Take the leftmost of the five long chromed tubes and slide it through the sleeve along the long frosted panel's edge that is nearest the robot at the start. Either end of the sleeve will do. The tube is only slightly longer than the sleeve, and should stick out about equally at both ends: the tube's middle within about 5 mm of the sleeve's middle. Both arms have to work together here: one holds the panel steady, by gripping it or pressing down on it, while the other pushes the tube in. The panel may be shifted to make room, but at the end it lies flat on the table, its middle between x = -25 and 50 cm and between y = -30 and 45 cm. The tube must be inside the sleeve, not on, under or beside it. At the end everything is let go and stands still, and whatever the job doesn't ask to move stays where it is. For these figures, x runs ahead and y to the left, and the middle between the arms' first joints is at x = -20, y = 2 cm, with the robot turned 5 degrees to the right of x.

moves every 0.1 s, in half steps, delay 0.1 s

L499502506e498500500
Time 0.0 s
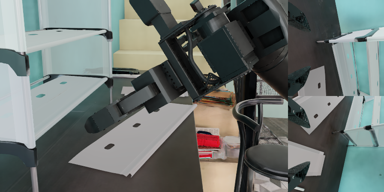C515 R532548595421557477472499596093e638531550 L480551381428557540547497588093e592540395

L493504521500504500500e496502501
L486510546502512498500e489502504
L479514571503516497500e480504506
L474516593501520496500e476506507
L473516615501526496500e474506509
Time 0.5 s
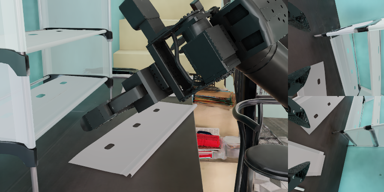C515 R532548595421557477472499596093e638531550 L477553391433557546554495584093e590541396

L477518634501530496500e471506510
L484520650501534496500e469506512
L492522662499538496500e466506513
L503520668498540498500e464504515
L517520678497542497500e466504517
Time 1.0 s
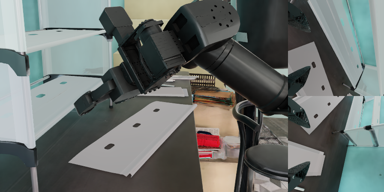C515 R532548595421557477472499596093e638531550 L473558423448560561573493568093e583542399

L531520679495544497500e464504517
L547520680494546499500e464502517
L563522673492546498500e466502517
L577524664490546500500e466500517
L590524652487548501500e468500518
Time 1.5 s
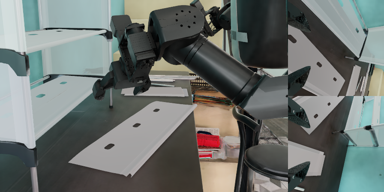C515 R532548595421557477472499596093e638531550 L484564471478564573594494533093e574543403

L600528636487546501500e470500516
L609528622487544501500e472498514
L611532602485542503500e475498513
L613534586487542505500e477498511
L612534569487540503500e482498508
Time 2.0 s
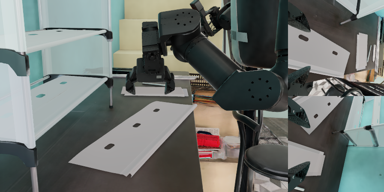C515 R532548595421557477472499596093e638531550 L510571502505573569600498495093e567543407

L606536551487536503500e482498508
L598532539489532506500e484498507
L586532527489528506500e487498503
L574528518491524504500e487498503
L557522510491520502500e489498502
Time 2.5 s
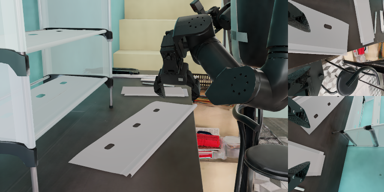C515 R532548595421557477472499596093e638531550 L532579513519579558595500469093e564542409

L540518505493514503500e493498503
L524510503498508502500e496500501
L510504502e498500500
hold
hold
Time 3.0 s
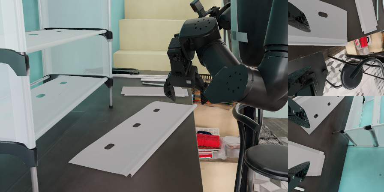C515 R532548595421557477472499596093e637531550 L542582514524582553591500459093e562542409

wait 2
R497504503e497500505
R489516514498500498500e490502518
R478534526495500493500e480502537
R469550540494502489500e470502555
R462564551493502484500e461500567
R458576561494502480500e452494580
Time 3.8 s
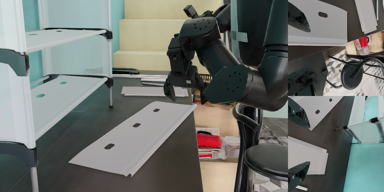C515 R527556601425561476473504596093e633531558 L542582514524582553591500459093e562542409

R460584573497502475500e445488586
R469588585500504469500e440480589
R480586600505508466500e436470590
R498578616508512463500e436460588
R518564633513514460500e435450584
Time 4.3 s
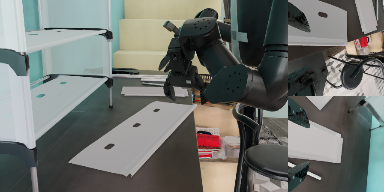C515 R521576621440577479478509597093e621527578 L542582514524582553591500459093e562542409

R538544647519516459500e438442577
R557522655523520460500e444438568
R571500656524522462500e452434559
R578480650524522466500e458436550
R582464634523522470500e467442540
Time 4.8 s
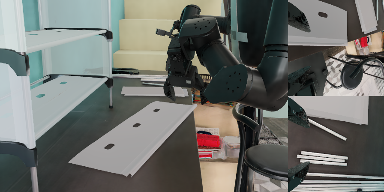C515 R534585662472596504498495600093e605511598 L542582514524582553591500459093e562542409

R576458613520520476500e475450529
R560462582516516483500e483462521
R539476549510510490500e492478510
R515490517e497492503
R503498505
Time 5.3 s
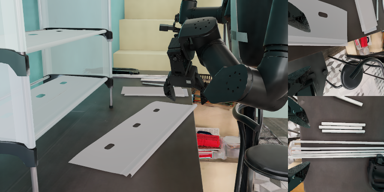C515 R549577684490597520509481598093e600501604 L542582514524582553591500459093e562542409

hold
hold
hold
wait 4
R490506500501500506460 L502502509500500500460
R480514500499498512460 L502506517500500500460
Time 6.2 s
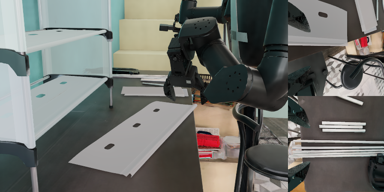C515 R549577684489597521510480598090e600501604 L542582514524582553591500459090e562542410

R475522495499498514460 L503506523500500500460
R487516495500500508460 L502504517500498500465
R485514495500500510465 L502504517500498500480
R476514497501498513475 L504506519500500500489
R477522493499498514488 L505506524e486498517
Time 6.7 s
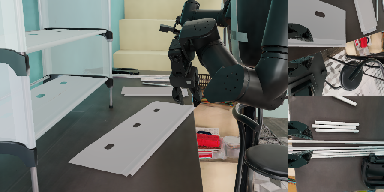C515 R544580685481596522510480597032e601504602 L542584518523582553592500460040e562542413

R485516495498500510500 L502502517e485496511
R486514497500500510500 L503504515
R476514497501498513500 L504506519
R477522493499500512500 L505506524
R486516497500500508500 L504502517
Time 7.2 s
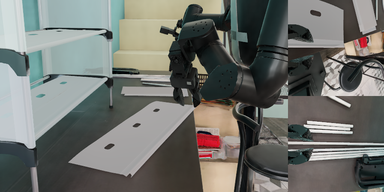C515 R539584684470593522511480597020e601509600 L543585523523582553591500460037e560542416

R488516499499500506500 L506504520
R487520501499500506500 L505506526e486496519
R488520497 L505506524e484496517
R493520496 L502506521
R490518500 L506506522
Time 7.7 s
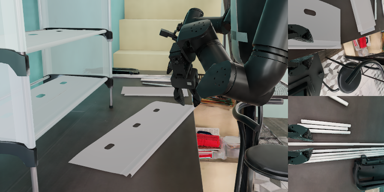C515 R536587685466591522511481597020e599510599 L544587528523582553591500460037e559542420

R492520498 L505504524
R495514497 L504502517
R497512497 L503502515
R496512499 L503504515e485494511
R497512497 L504504517e483494513
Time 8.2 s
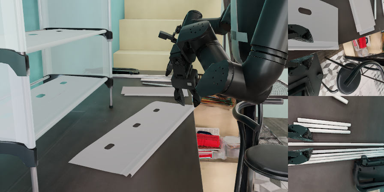C515 R534590685466591522511481597020e596510599 L545588532523582553591500460037e559542424

R498510498 L501504515
R498510498 L503502513
R498512498 L502504509
R497512497 L501508506
R497512495 L503510505
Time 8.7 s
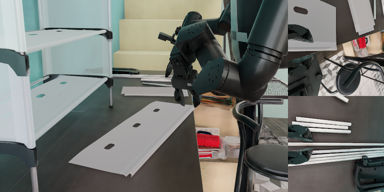C515 R534592685465591522511481597020e595510599 L545589535523582553591500459037e557541425

R497510495 L505508505e490496500
R498508498 L503506505e486494499
R498506498 L496506499
R498504498 L498510498
R498504498 L500510498
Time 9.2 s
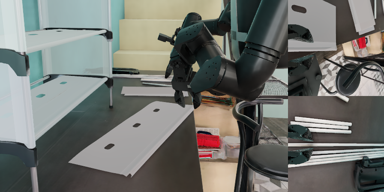C515 R533593685465591522511481597020e594511599 L546591536523582553591500459037e555541425

R500504498 L502510498
R500504498 L502510498
L502510498e490496498
L500510498e488496497
L497510497
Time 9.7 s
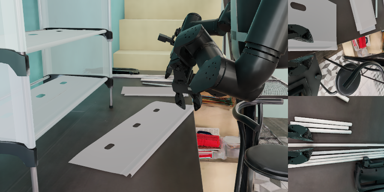C515 R534594685465591522511481598020e594511599 L546593536524581553591500459037e555541425

L498510498
L500506498
L502504498
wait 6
R500502500
R500506500
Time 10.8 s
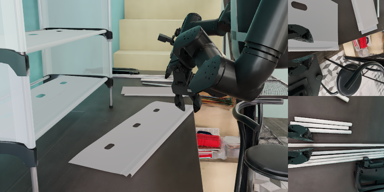C515 R533594685465591522511481598020e594511599 L546594535523582553591500459037e554540424

R500504498
hold
hold
hold
hold
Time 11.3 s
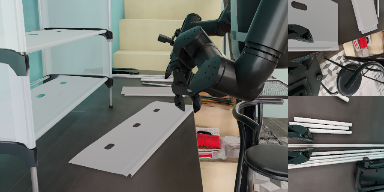C515 R533595685465591522511481598020e593511598 L546594535523582553591500459037e554540424

hold
hold
R500504500 L500502500
R500506500 L500506500
R500506500 L500504500
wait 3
R500504500
R500506500
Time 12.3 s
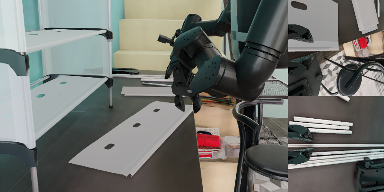C515 R533595685465591522511481598020e593511598 L546595535523582553591500459036e555541424

R500506498
R502506498
R502506498
R505506497
R505506497
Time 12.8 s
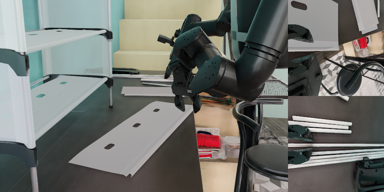C515 R533595685465591522511481597020e593511598 L546595535523582553591500459036e555541424

R505506497
R505506497
R505506497
R505506497
R505506497
R505506497
R505506497
R505506497
R505504497500500500480 L500500500500500500464
R505502497500500500480 L500500500500500500463
R502500498500500500488 L502502498498500500473
R498498500500500500491 L502502498498500500485
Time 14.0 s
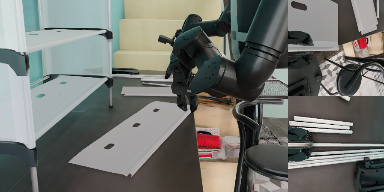C515 R534595685465591522511481597009e593511598 L546595536523582553592500460015e555540424

R498498500500500500491 L502502498498500500485
R498498500500500500491 L502502498498500500485
hold
hold
hold
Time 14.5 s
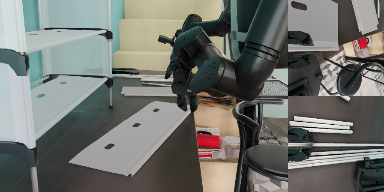C515 R534595685465591522511481597009e594511598 L546595536523582553592500460015e555540425

R502488498
R509478496500498500491 L500500498
R510468500 L500498498
R507468504502496502491
R508468502502492502491 L500496500
R513468499504488501491 L500496500
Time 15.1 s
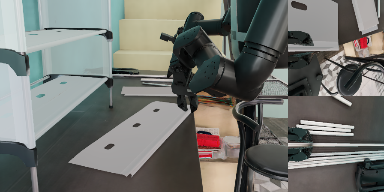C515 R537592683465592520509482598009e599511598 L546595535523582552592500460016e554540425

R513468497504486501491 L500494500e485494495
R508476500502490500491 L500494500e483494494
R509480498502488500491 L495494493
R510478492504482501491 L492494490
R517478489504480499491 L490494488
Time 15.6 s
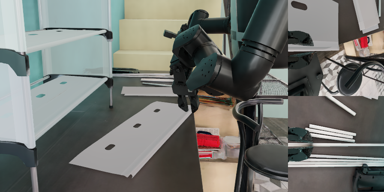C515 R540588680464592516498482598009e606510598 L546595534524582552591499460016e552540424

R510484492502486498491 L491494492
R512486492502486500491 L490494492502496500490
R512482490502482500491 L490494488
R517482487502480498491 L491494486
R510486492502486500491 L491494492
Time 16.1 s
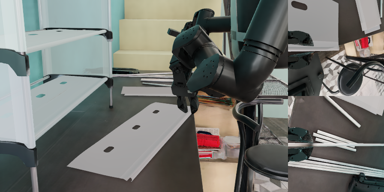C515 R544586677463592512484481597009e613509598 L545595531523582552592499461016e553540421

R510486492502486500491 L492494490e489494483
R513484486502480500491 L490494488502498500490e490494479
R515482487504478499491 L487494485
R512486492502486498491 L490494492502496502490
R510486492502486500491 L490494490
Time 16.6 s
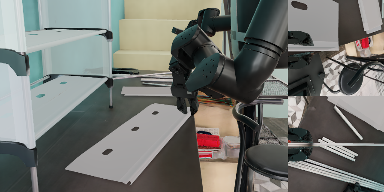C515 R549584672463593506467481593009e619507597 L544595527523582552592499461016e551539417

R511482488502482500491 L490494488
R516482485502480500491 L488494487
R508486491502486500491 L491494492
R510486492502486500491 L492494490502498500490
R511482486502480500491 L492494488
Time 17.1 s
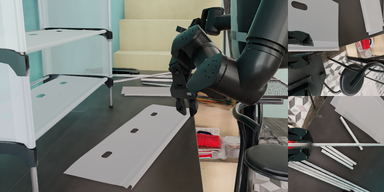C515 R553582669463593501454481587009e623505596 L543595524522582552593499463016e552539413

R517484487502480498491 L491494486502496500490
R512488492502486500491 L492494490
R512488492502486500491 L492494490
R515484489502482500491 L492494488
R517484487502480498491 L490494488502498502490
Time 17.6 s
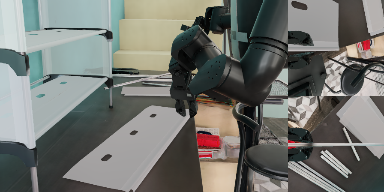C515 R557579664465593496440481578010e626503596 L542595520521582553593499464016e553539410

R512488492502488498491 L491494492
R508486491502484500491 L490494490
R508482483502476500491 L489494485502496500490
R510482490502480498491 L489494485
R502478490504476499491 L490494481e499494477
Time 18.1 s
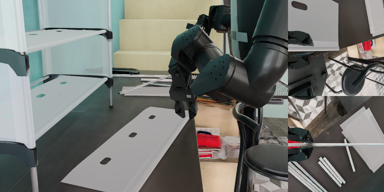C515 R561578660467594491429481568010e628501596 L541595517521582553594499465016e553538407

R495474487504468499491 L489494477502496502490
R486474489504468499491 L485494476
R477476491506470499491 L486494479
R481482494504480501491 L487494485502496502490
R480482496504480499491 L489494485
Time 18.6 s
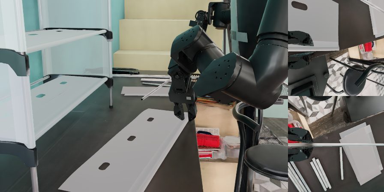C515 R560573656472595486413481546010e625497600 L540595510519582553594499467016e554537401

R477480493506474499491 L489494483
R474478496506478501491 L489494485502498500490
R478482495504480501491 L489494485502496500490
R475480493504474501491 L490494481
R475480495504478501491 L491494486
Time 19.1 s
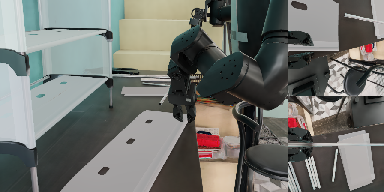C515 R557570654476596484406481527010e621494602 L538595506518582554595499469016e555536396

R477480495504482501491 L488494487502496502490
R477482493504480501491 L489494485
R477482495506480501491 L491494486
R481488494504484501491 L489494485
R483492492502488500491 L491494486502498500490
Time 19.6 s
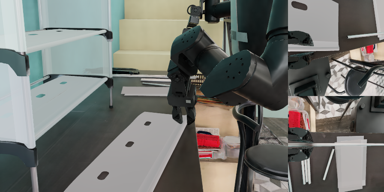C515 R553568651480597483402482510010e616491605 L537595502517582554595499470016e557535392

R483492492502490500491 L490494488
R485492495503492503491 L491494492
R485494493503494503491 L491494492502498502490
R488498491 L491494492
R491500492 L493494494
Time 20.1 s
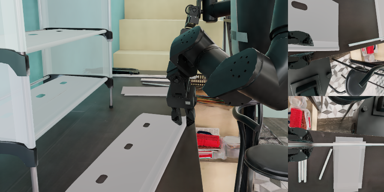C515 R551568649482597484402482504010e615490605 L536595498517582554596499471016e558534389

R493500494 L493494494502498500490
R493500494500496502491 L493494496
R493498496 L492494498
R492498498 L494494501
R488496497 L496494501
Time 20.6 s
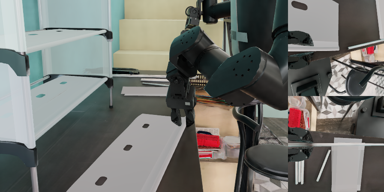C515 R552570648482597483402483503010e616491605 L535595497517582554596499472016e558533388

R489498496 L495496503
R489498494 L495496503
R491498494 L495496503
R493500496 L498498502
R493500496
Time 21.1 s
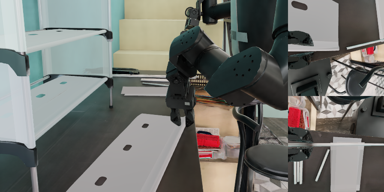C515 R551571647482597483402482503010e617492605 L535595497517582555596499472016e558533388

R493500496
R493496496 L500502502
R494496499 L500504502
R494494501 L500504500
R494494501
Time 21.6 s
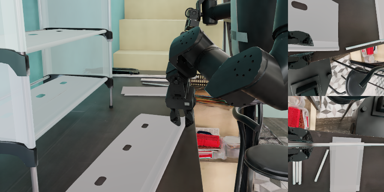C515 R551571646482597483402482503010e617492604 L535595497516582555596500472015e559533388

R494494501
R494496501
R496496501
hold
hold
